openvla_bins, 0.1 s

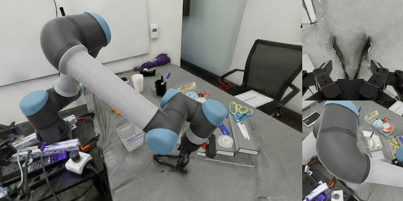R 117 240 634, -26 73 63, -29 56 -77, 76. Camera 616, -7 -82 -57

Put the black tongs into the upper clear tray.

128 129 128 128 128 128 227
